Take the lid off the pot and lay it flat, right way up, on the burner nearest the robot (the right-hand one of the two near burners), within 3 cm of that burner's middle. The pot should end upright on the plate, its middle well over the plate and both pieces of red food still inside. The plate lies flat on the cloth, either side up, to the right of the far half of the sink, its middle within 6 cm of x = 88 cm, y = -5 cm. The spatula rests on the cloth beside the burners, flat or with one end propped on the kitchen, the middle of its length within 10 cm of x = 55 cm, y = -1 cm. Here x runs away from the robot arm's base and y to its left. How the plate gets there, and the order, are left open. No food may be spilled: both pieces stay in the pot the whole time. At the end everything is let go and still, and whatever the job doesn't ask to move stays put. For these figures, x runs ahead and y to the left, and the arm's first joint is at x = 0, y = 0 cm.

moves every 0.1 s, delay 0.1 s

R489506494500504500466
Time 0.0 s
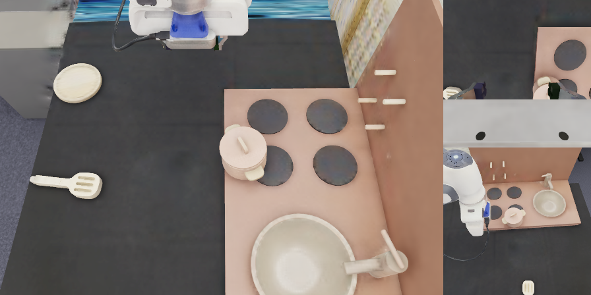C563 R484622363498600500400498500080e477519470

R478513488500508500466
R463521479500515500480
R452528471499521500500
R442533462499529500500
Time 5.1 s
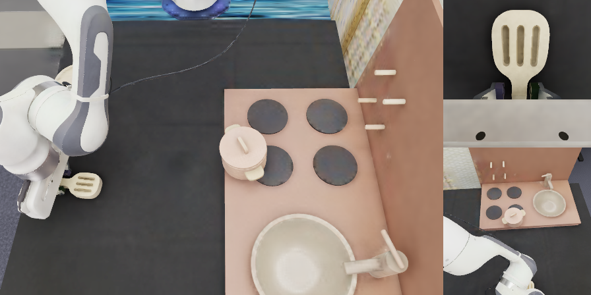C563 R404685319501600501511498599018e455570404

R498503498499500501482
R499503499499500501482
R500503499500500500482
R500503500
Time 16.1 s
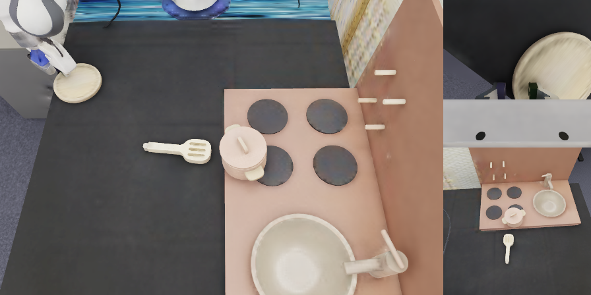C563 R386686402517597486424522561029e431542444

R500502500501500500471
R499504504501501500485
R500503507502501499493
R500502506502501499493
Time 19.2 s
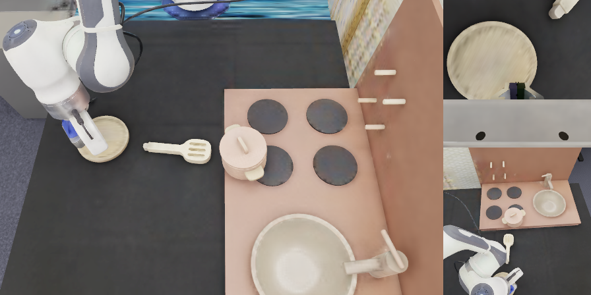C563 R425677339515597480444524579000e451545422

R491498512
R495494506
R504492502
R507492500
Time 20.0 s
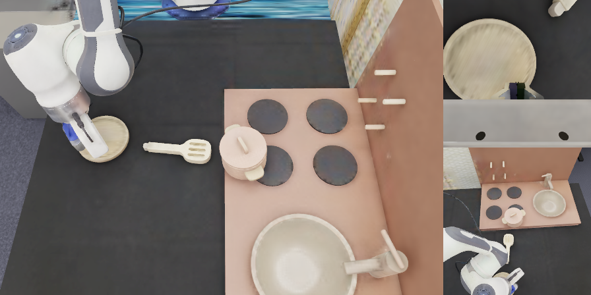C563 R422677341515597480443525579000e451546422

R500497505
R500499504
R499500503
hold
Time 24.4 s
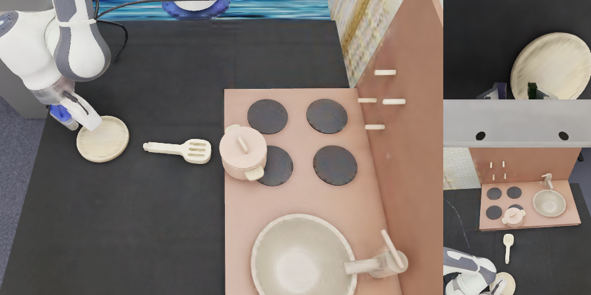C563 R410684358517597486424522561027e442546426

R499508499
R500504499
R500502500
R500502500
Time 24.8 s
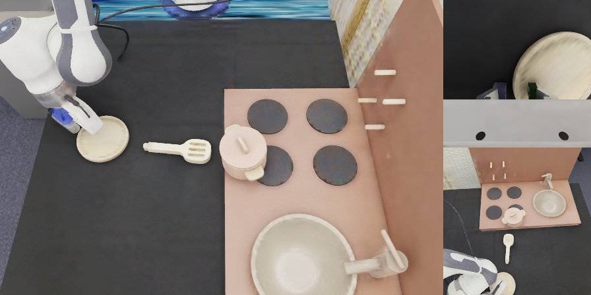C563 R410686358517598486424522561027e442548425

R500502500
R500502500
R500502501
R501502501
R501502501
R501502501
R501502501
R501502501500500500473
R501502501500500500473
R499503504501500500485
R498501508501500499493
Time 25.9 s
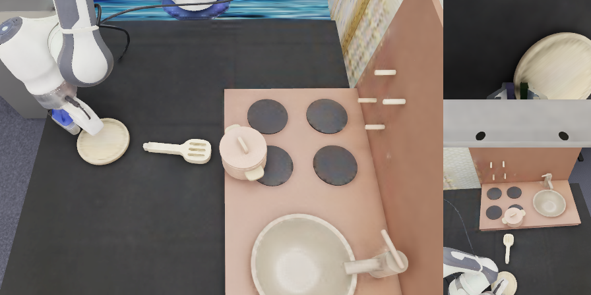C563 R411685356517598485424522561007e442548425

R497501507501500499494
R497501507501500499494
R497501507
R497501507
R497501507
R497501507
R498501507
R498501507
R498501507
R498501507
R498491506
R499481506
R505473495501501499494
R513466484501502499494
R525464465501505499494
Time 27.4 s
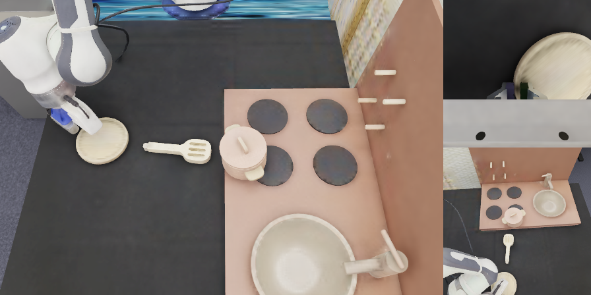C563 R410684356517597485424522562007e444547425

R534467450501507500494
R541474440501510500494
R542481435502512500494
R541488433502515500494
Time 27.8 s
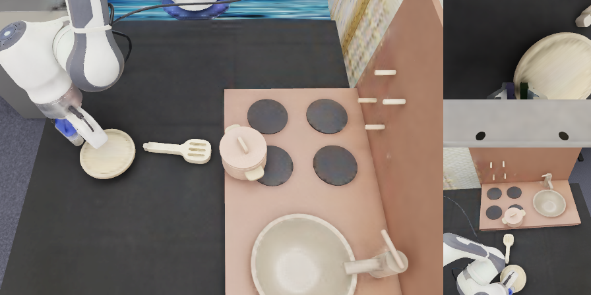C563 R422677341516597483430523568007e450547421

R537494432502517500494
R535498431502518500494
R534499430503518501494
R534499428503518501494
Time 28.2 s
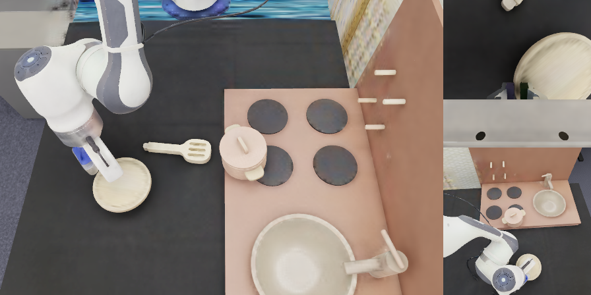C563 R433677324513597480441524577007e458551415

R535497427502518501494
R535497426502517501494
R535497426502516501494
R532497429502514501494
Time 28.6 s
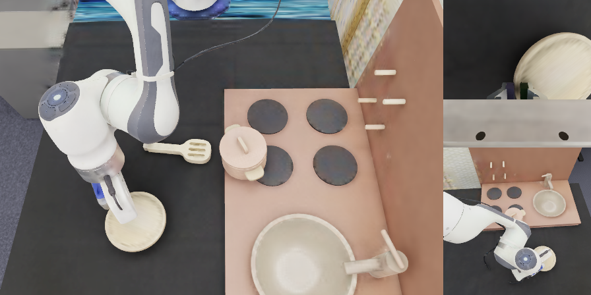C563 R446677303510597479457523587007e467562406

R530498432502512502494
R525498440501509502494
R521498446501507502494
R515500456501505502494
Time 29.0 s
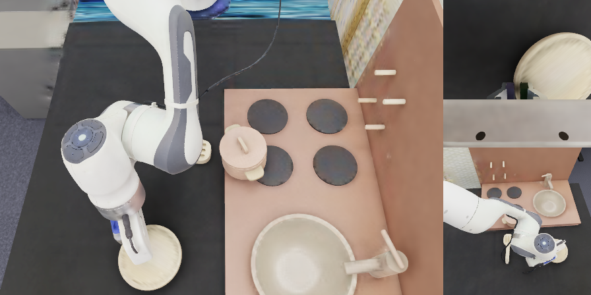C563 R456678287508597478466523591007e473574400

R510500464501504502494
R504502475501503502494
R501502483502502502494
R499501489502501502494
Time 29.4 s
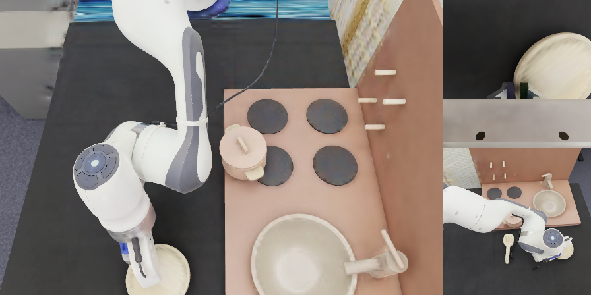C563 R459682280508597478467524592007e474583397

R498499492502501502494
R498497493501502502494
R498496494501502502494
R498495494
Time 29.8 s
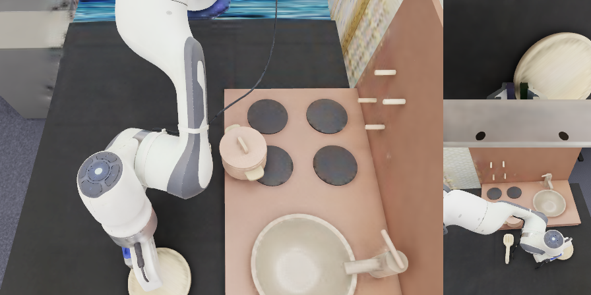C563 R459685279508597478467523592007e474586396

R498495494
R498495495501499501494
R499496498502497501494
R499496498502497501494
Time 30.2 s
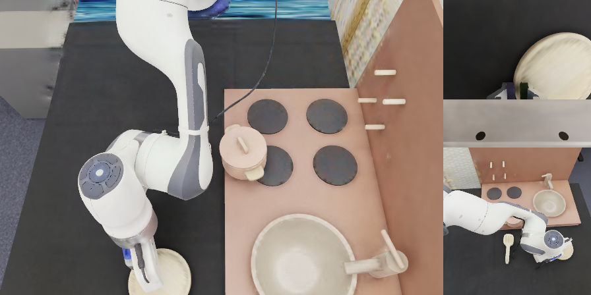C563 R459685279508597478467523591007e474587396

R499496498
R499496498
R499496498
R499496498
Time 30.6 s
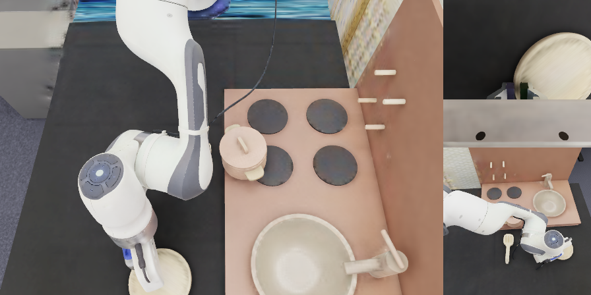C563 R459685279508597478465523591007e474588396

R499496498
R499496498
R499496498
R500496498
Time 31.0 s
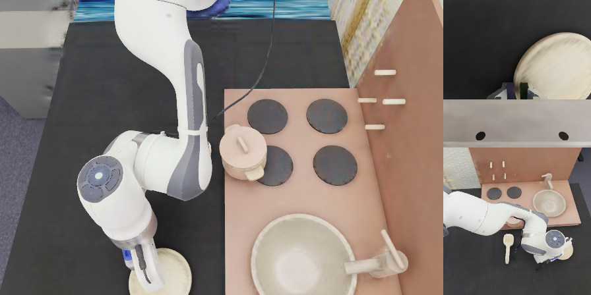C563 R458685279507598480463521591007e473588396

R501496498
R502497499
R502497499
R502498500
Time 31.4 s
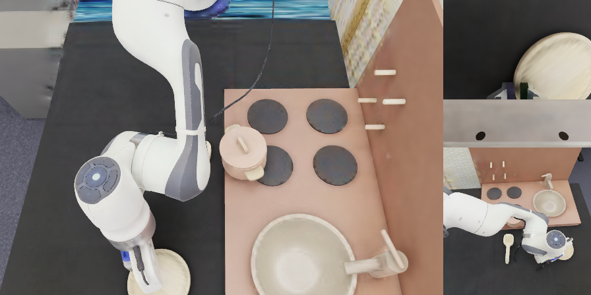C563 R458685278508598480464521591007e472588396

hold
hold
hold
R500497501500500500520
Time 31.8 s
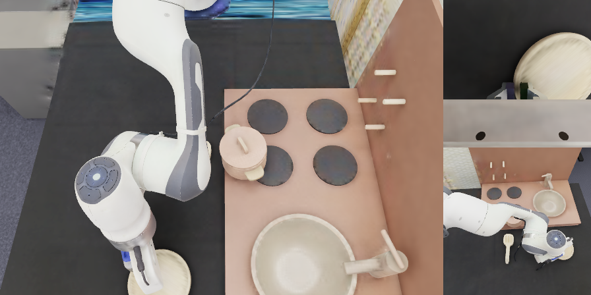C563 R458684278508598480465522591007e473588396

R500495501500500500520
R502484502500500500514
R503474504
R513462516501494501514
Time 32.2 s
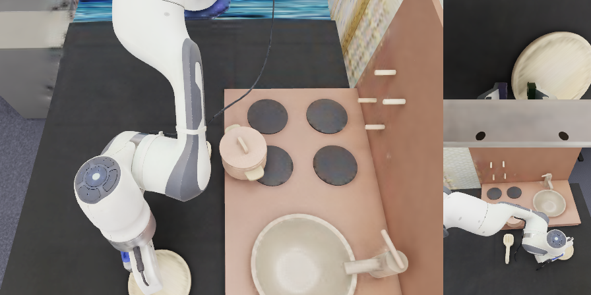C563 R459682277508597479465523591025e473586397

R523455529502487502515
R537454547503473504508
R546455561504461505500
R549460569504452506500
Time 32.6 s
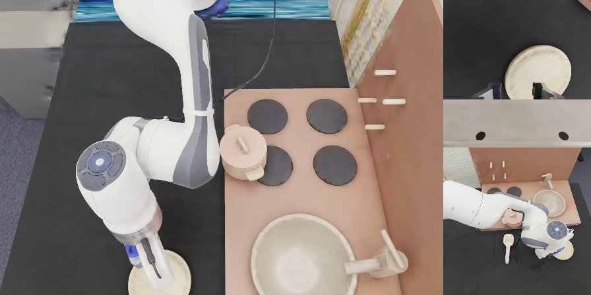C563 R467670281508598481447521582039e475575400

R547465573504448506500
R544469573504446507500
R541472572503445507500
R539473571503444507500
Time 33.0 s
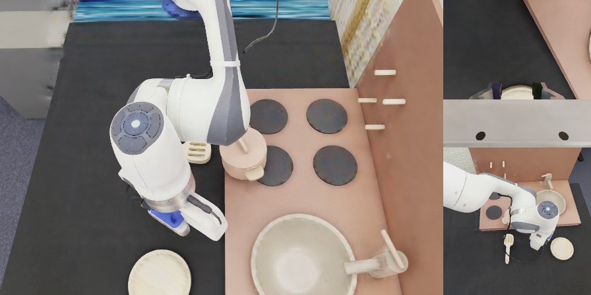C563 R482661296510599489412514545039e478558408

R539473570503444507500
R541472571503444507500
R542471572503445507500
R543477573503450506500
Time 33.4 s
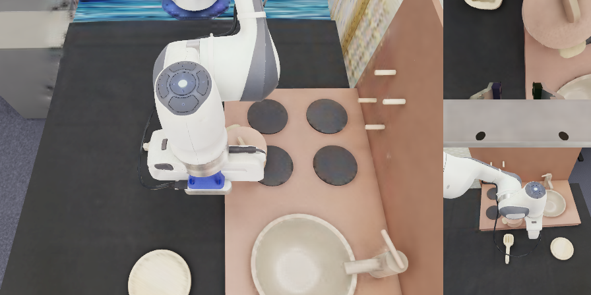C563 R496654311507600496401507492039e480546416

R543483572503456506500
R530503559502469504500
R517521546501481502500
R504518529499492499500
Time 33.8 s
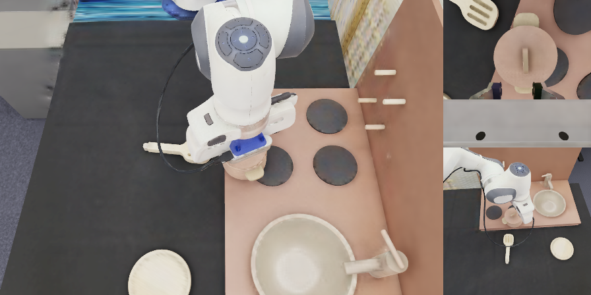C563 R509651326503600501409503458039e483539423

R497509515497498497500
R495501508497500497500
R495497506497500497500
R497497507498499497500
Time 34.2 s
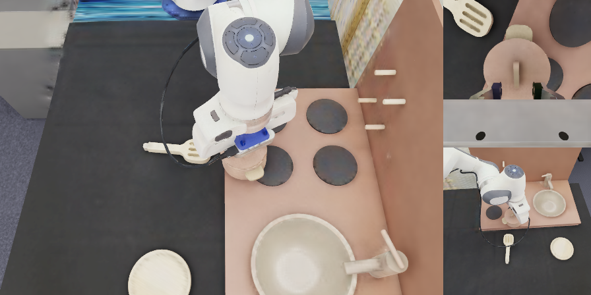C563 R508654328503600500410503458039e483539424

R498498508498499498500
R499499509498499498500
R499499509498499498500
R499499509
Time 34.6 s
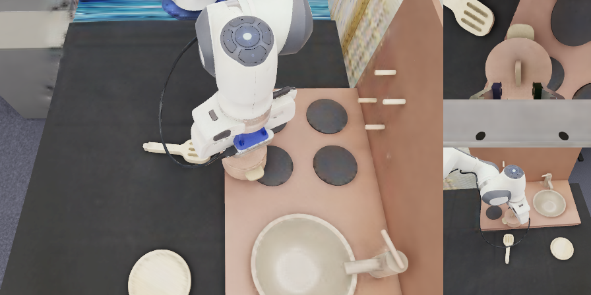C563 R508654328504600499410503457039e483538425

R499498507
R498498504
R499499502
hold
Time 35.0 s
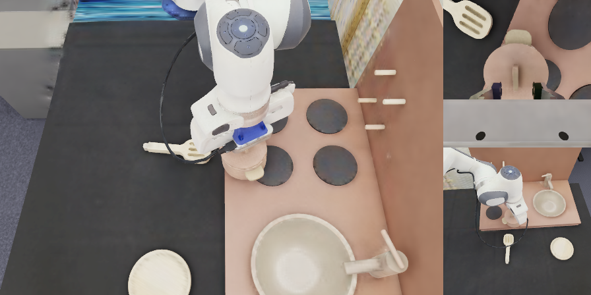C563 R508653330505600498410504457039e483537426

hold
R500502498
R500501498
R500501498
R500501498
R500501498
R500501498
R500501498
R500501498
R500501498
R500501498
R500501498
R501501498
R501501498
R501511497
R502520496501500499500
R502524496
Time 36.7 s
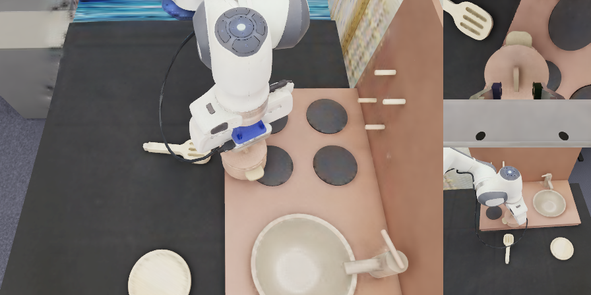C563 R508654330505600499410504457039e483538425

R501525497
R501518497
R501511497
R501504497
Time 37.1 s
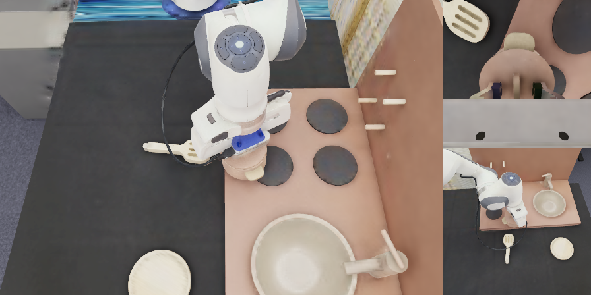C563 R508661330506600500410505457039e483540422

R501500497
R501499498500499500461
R501500499500499500461
R501501499500500500475
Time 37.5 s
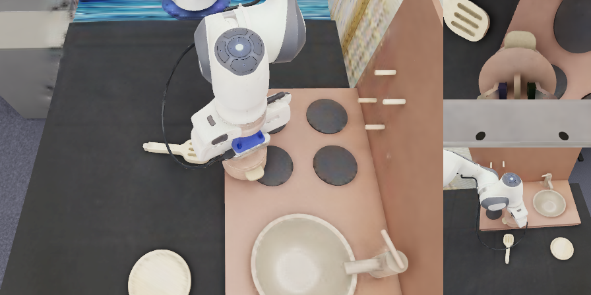C563 R508661329506600499410505457016e483541422

R500501500500500500494
R500501500500500500494
R500501500500500500493
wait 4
R500492500
R500484500
R503473504
R504462509
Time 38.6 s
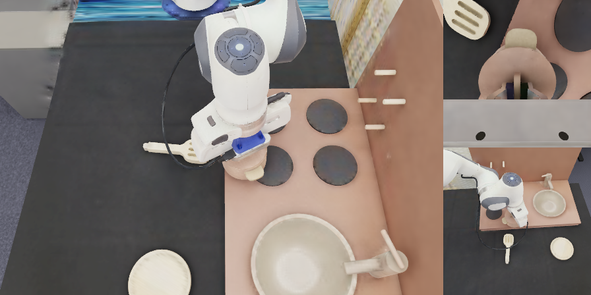C563 R508660328506600498410505457007e483540423

R513463527501503502493
R521467544502506503493
R528478560503510504493
R530488571503513505493
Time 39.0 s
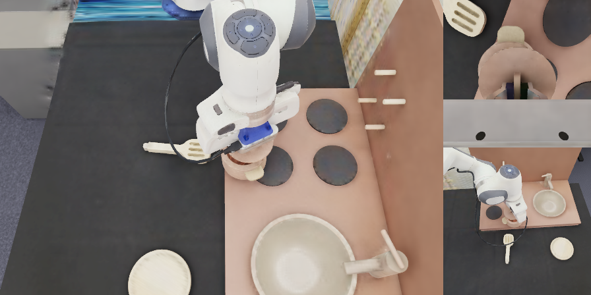C563 R514653333505600498409504460007e485536428

R527499573503514506493
R523507571501514506493
R515520558500511506493
R508530547499508505493
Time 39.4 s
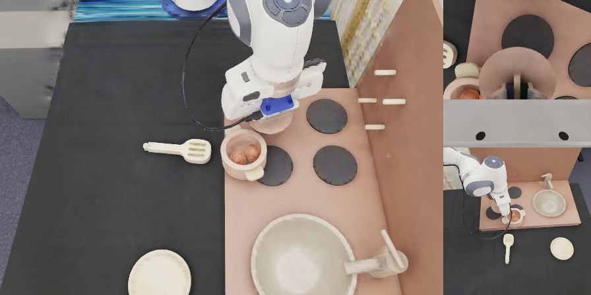C563 R525657351502600502404503471007e489533433

R500535531498505504493
R495537518498503503493
R493534509498502502493
R494529505
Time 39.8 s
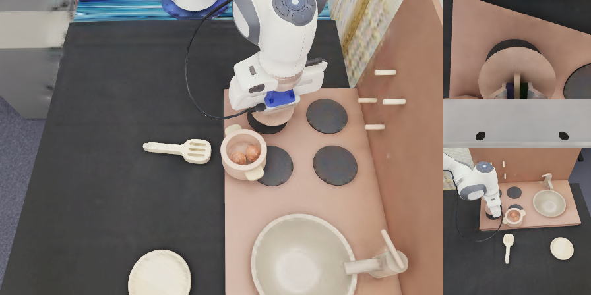C563 R526667358501600502403501475007e491534432

R496521503
R497514503
R499508502
R499504502
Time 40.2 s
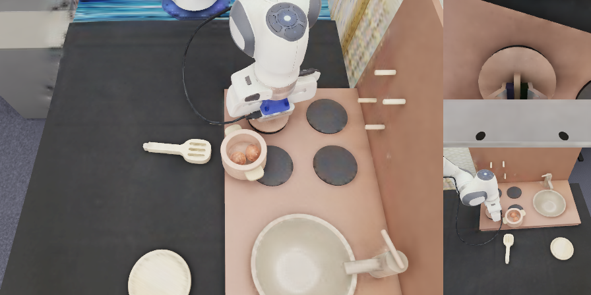C563 R525674358501600502403501475007e492537428

R500501500498499502493
R500501499498498501493
hold
hold
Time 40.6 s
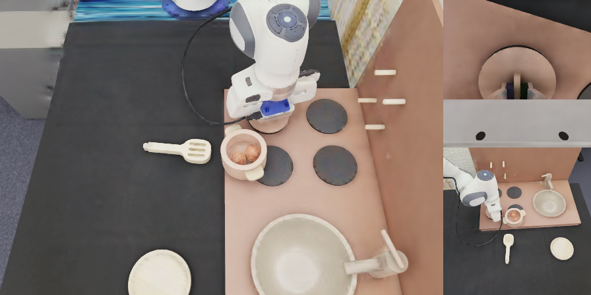C563 R525674358501600501403501474007e492538427

hold
hold
hold
hold
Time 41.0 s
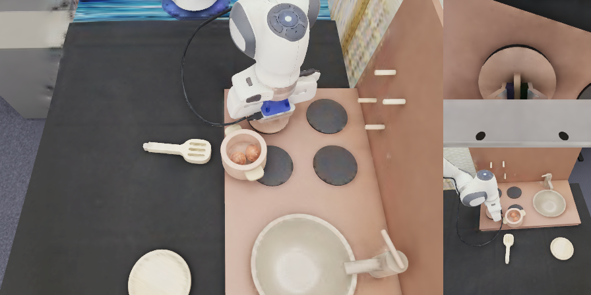C563 R525674358500600501404501473007e492538427

hold
R499499500500501501518
R499497500500501500518
R499485500500501500514
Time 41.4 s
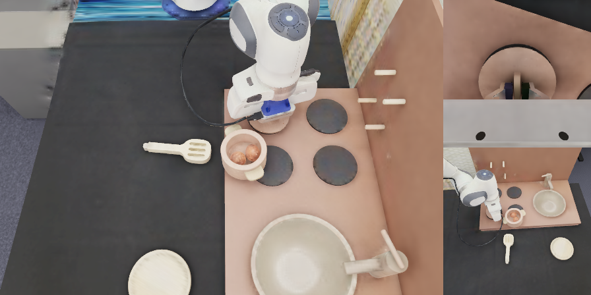C563 R525674358500600500404500473023e492538427

R498472499
R490456491498505500510
R481443485496509500510
R468441475489523500505
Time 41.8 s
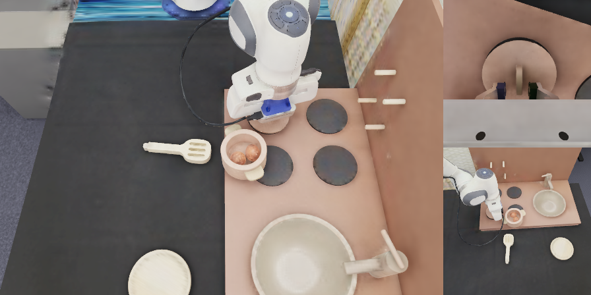C563 R524669354500600497403500476033e491536430

R458444469484535499500
R452456466479543499500
R452466467476546499500
R454484468478542498500
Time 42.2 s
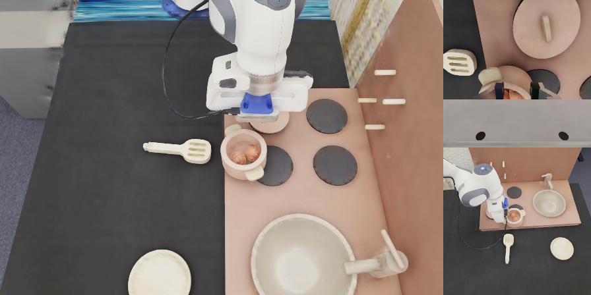C563 R510655340495597477401498514033e489532434

R456496468480538498500
R470516477487526498500
R483533485493515499500
R495528492499504498500
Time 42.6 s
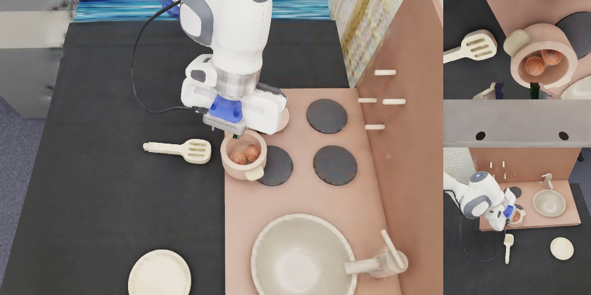C563 R498657333488592464410505543033e491534432

R501515496502498498500
R501502496502498498500
R500493496
R499492497
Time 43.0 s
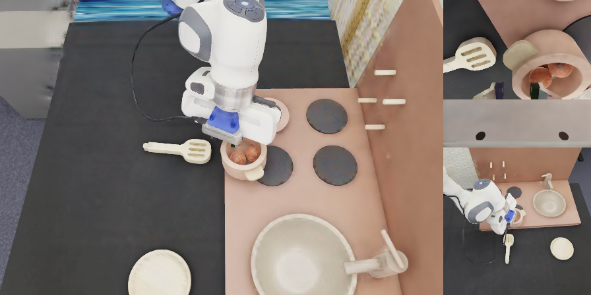C563 R499663333489593465410505543033e492537428

R500492498
R501493500
R500493500
R499494501
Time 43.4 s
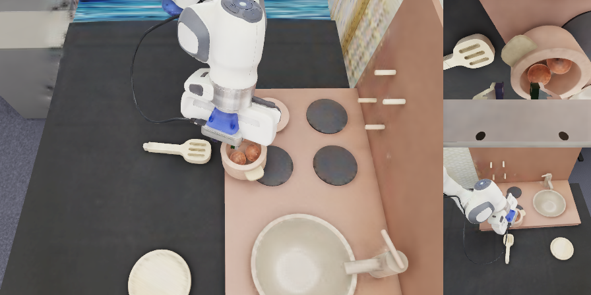C563 R499662332490593465409506542033e491537427

R499495502
R499497503
R499499503
R500500503
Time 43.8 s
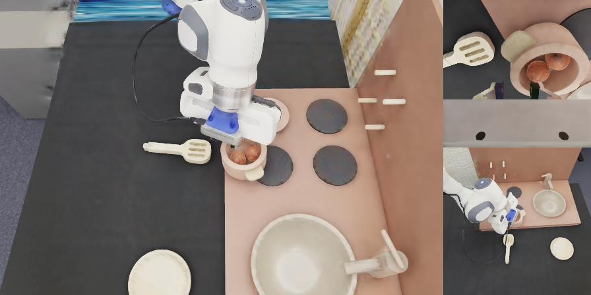C563 R498660332490593465409506542033e491537428

R500501503
R500501503
R500501502
R500501502
hold
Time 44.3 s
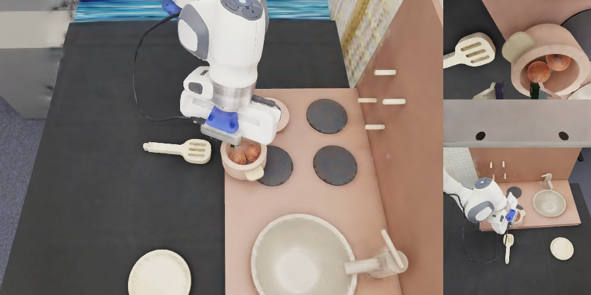C563 R498661332490593466410506542033e491537428

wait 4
R500508500
R500517501
R500521501
R501523498
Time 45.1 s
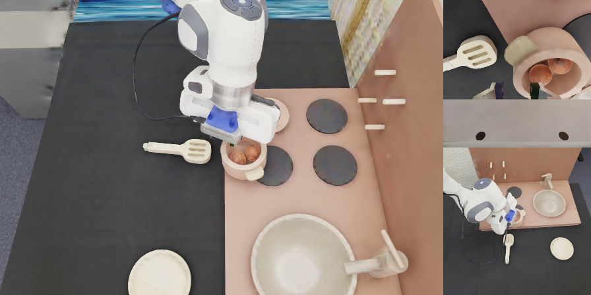C563 R498662334490594467409505542033e491537428

R500520496
R500515494
R500511493
R500508492
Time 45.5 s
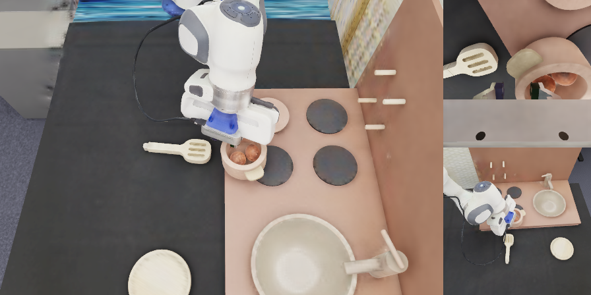C563 R498666335490594467409505542033e492538426

R500505492
R500504492
R500504493498501501467
R500504493498501501467
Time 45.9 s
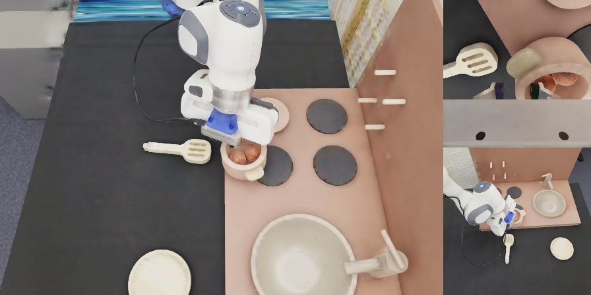C563 R498666334490594467409505542026e492538426

R500504493499501501481
R500505494499500500487
R500505494499500500487
R500505494499500500487
